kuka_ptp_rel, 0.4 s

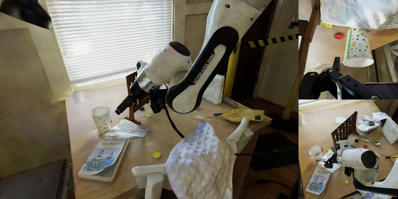R joints 47 49 -17 -104 4 194 16, 682 403 152, 65 25 -72, -36 93 -1, 88. Camera 169 731 501, 64 -60 -47, -71 -70 -6

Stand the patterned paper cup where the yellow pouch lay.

PTP_REL {A1 -1.06, A2 4.51, A3 0.10, A4 7.02, A5 -0.22, A6 -2.80, A7 1.00}
GRIP(87.4)
